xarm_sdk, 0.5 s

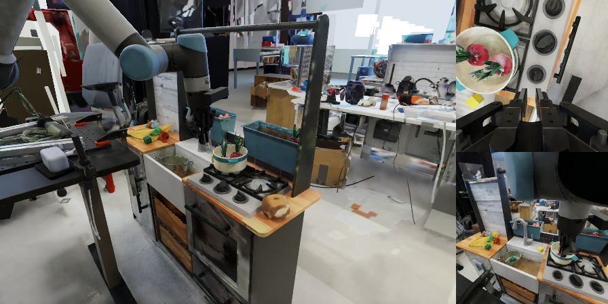R 584 -308 171, 9 0 -100, -94 -34 -8, 13. Camera 154 -957 451, 58 71 -39, 77 -63 0
arm.set_servo_cartesian([584.1, -308.1, 171.3, -175.2, -2.0, -70.5])
arm.set_gripper_position(129)

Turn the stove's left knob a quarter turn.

arm.set_servo_cartesian([584.0, -306.6, 50.0, -172.8, -1.1, -81.7])
arm.set_gripper_position(132)
